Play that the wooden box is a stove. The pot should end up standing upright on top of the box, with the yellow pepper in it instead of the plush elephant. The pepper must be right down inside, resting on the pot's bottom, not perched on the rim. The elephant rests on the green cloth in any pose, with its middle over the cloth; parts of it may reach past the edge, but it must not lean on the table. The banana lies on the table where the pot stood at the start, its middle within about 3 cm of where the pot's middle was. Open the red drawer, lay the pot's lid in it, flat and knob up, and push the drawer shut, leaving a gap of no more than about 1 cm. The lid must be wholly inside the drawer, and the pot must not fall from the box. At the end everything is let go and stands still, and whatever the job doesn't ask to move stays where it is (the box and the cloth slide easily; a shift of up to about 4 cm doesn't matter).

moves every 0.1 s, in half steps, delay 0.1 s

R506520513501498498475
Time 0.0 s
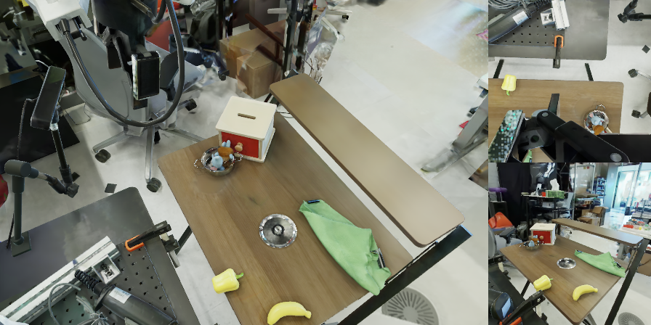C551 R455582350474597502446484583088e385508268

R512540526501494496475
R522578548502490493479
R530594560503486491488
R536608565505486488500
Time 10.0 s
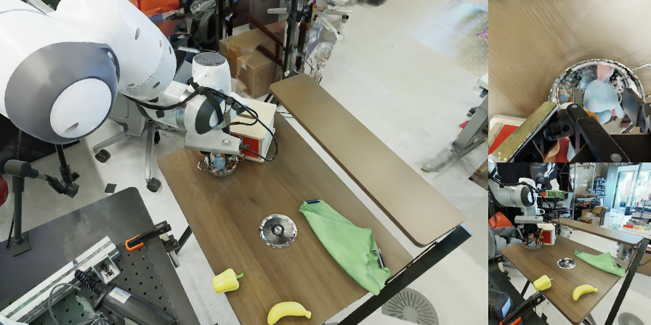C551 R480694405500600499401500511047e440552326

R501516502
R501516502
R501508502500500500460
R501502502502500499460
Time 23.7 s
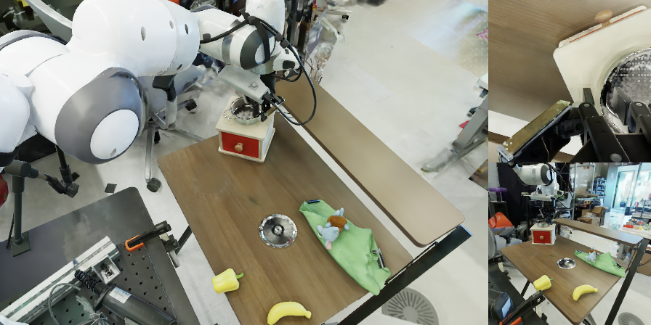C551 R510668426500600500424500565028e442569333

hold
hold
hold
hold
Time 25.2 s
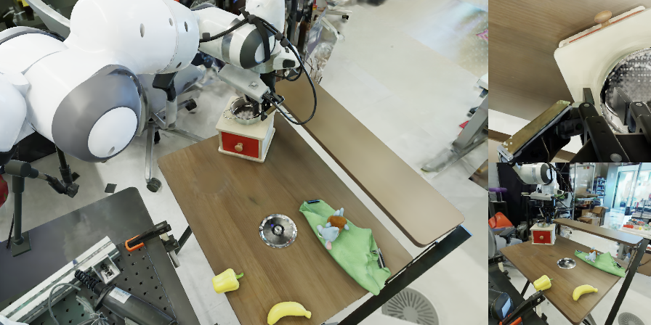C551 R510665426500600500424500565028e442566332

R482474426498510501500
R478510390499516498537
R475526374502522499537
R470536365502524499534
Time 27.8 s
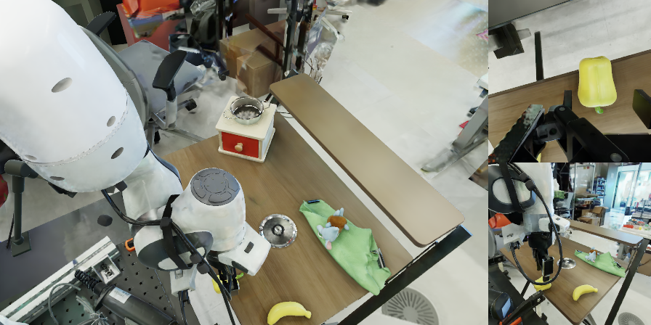C551 R489687318500600500476500597065e437526295

R500508500
R499514498
R499518498500502500500
R500518500
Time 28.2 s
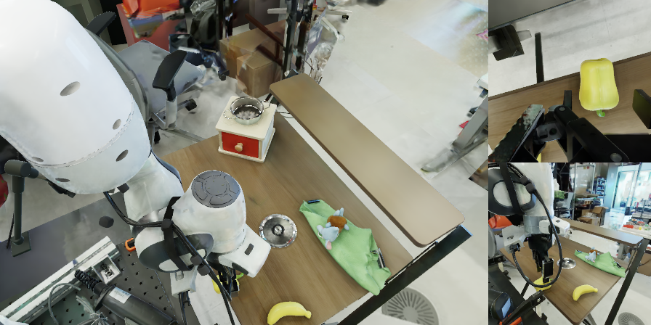C551 R489689318500600499476501597065e438527296

R501516502
R501516502
R501516502
R501516502
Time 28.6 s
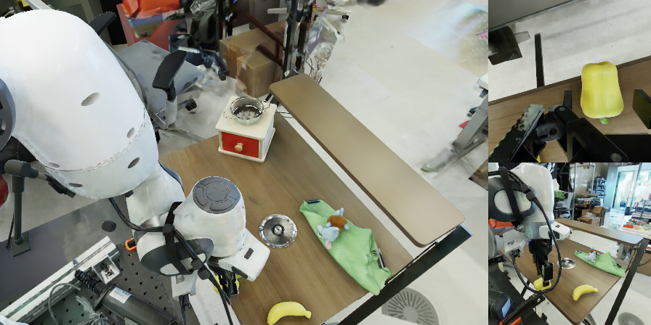C551 R489693318500600499477501597065e441529297

R501518502
R501518502
R501510502500500500460
R501502502500500500460
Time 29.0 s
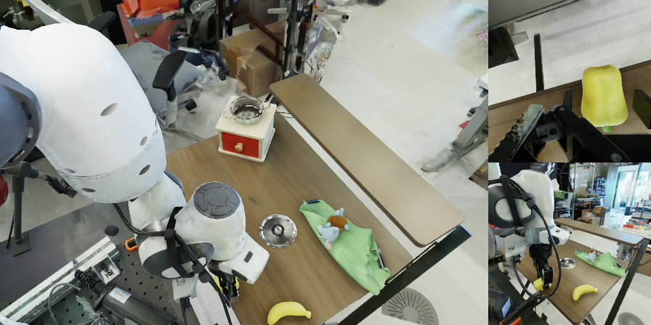C551 R489696318500600499477501597064e443532298

R501498502500500500460
R501498502500500500460
R501498502500500500460
R500498500500500500460
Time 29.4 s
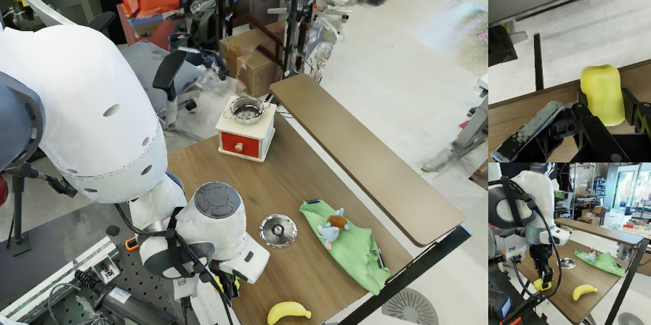C551 R489696318500600499477501597039e443532298

R500498500500500500460
R500498500500500500460
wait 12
R500474500
R500448500
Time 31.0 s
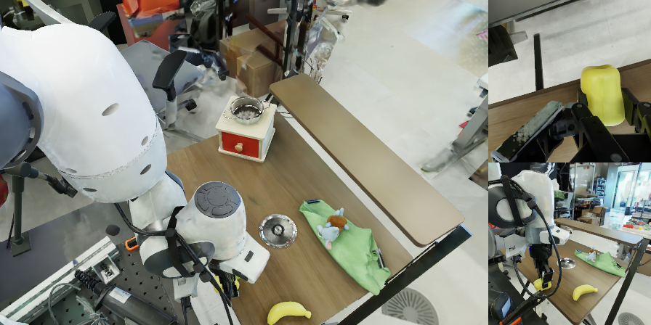C551 R489695318500600499477501597039e442530297

R499404511
R498382521
R503390560500490500490
R507412586498478501490
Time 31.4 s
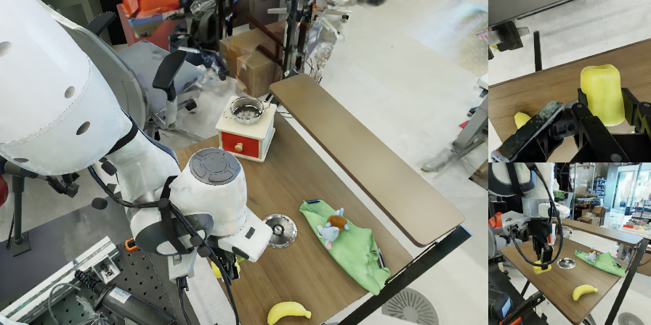C551 R489678321500600500477500597039e430520293

R513456615498468501490
R517476627498462501490
R520488632500464500490
R520488632499466502490
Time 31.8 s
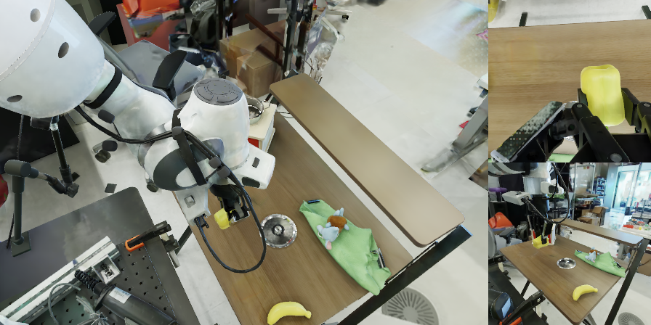C551 R491664348501600500452500587039e424519296

R520486632499466502490
R520486632498468501490
R520488632500468500490
R520486632498466501490
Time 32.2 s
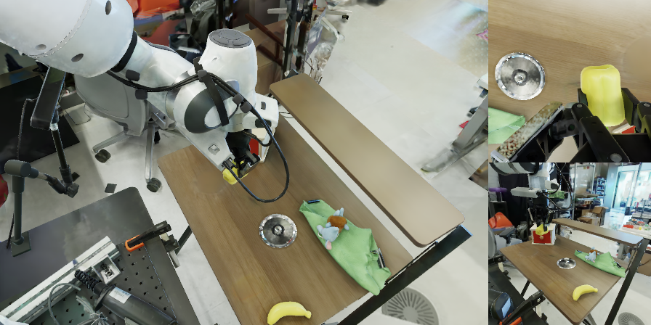C551 R494661373500600500433500574039e429524305

R523486633498466501490
R523486633498466501490
R521488634498466501490
R523486633498468501490
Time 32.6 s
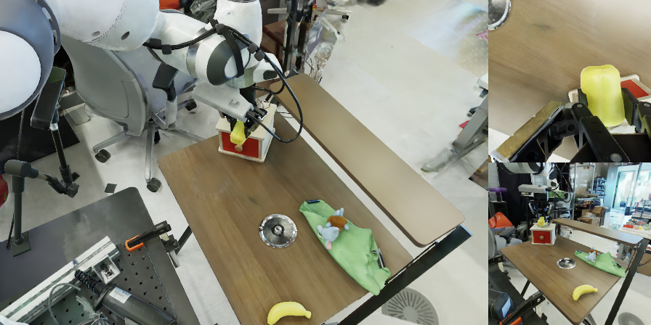C551 R497657405500600500414500551039e434538318

R522490623498466501490
R520496611498466501490
R518510574500482500490
R513520544
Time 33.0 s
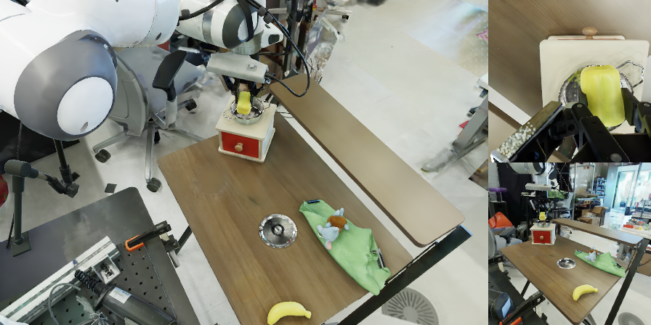C551 R499656427500600500404500530039e438555330

R510516514
R509504502
R505498496
R505500496
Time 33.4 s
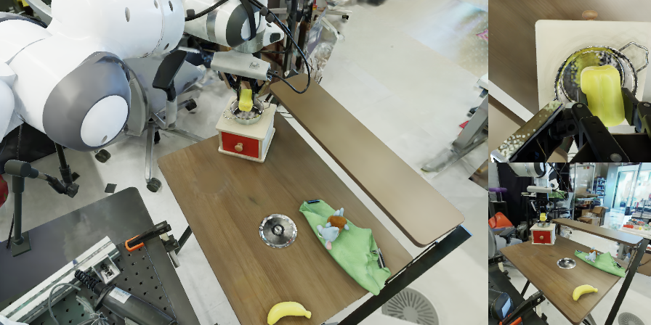C551 R501658433500600500404500528039e439564334

R505502496
R505502496
R503502497
hold
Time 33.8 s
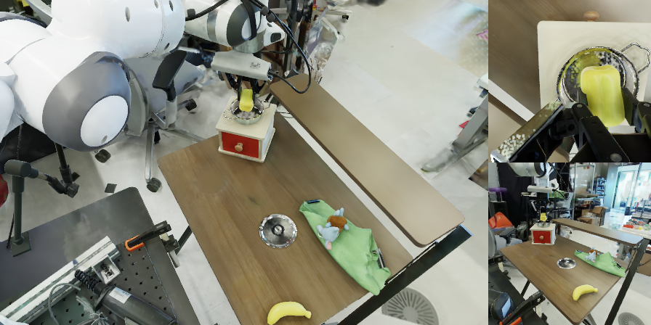C551 R501658433500600500404500528039e439565334

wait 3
R501506502
R501514502
R501518502
R501516502
R500512500
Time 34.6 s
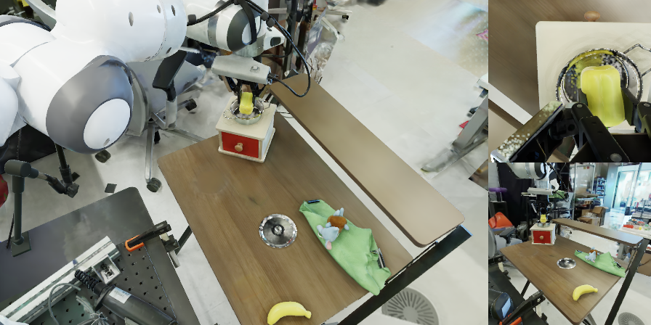C551 R501661433500600500404500528039e439566334

R500514500
R500516500
R502518501
R502516499
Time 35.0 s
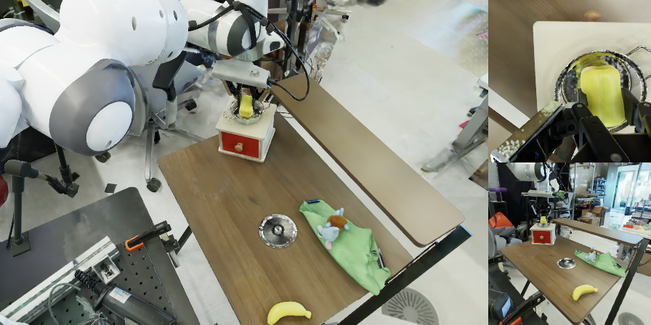C551 R501664433500600500404500528039e439567334

R502514499
R502514499
R502516499
R502510501
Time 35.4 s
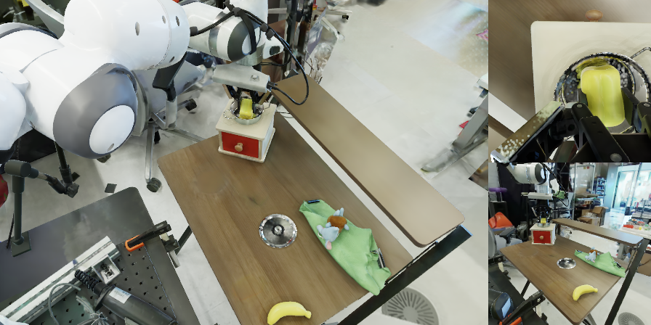C551 R501667433500600500404500528039e440569334

hold
R500502500500500500515
R499502498498500501515
R499502498498500501515
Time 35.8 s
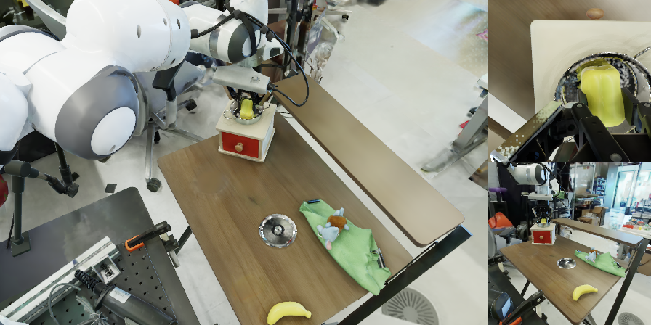C551 R501668433500600500404500528042e440569335

R500500500500500500510
hold
hold
hold
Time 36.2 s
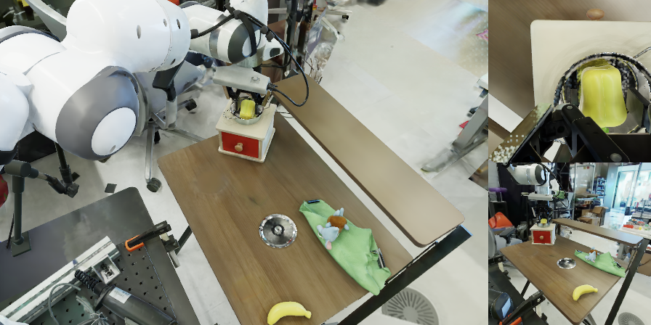C551 R501668433500600500404500528054e440569335

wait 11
R499478498
R499456496
R493450477508500498500
R490474472508500498500
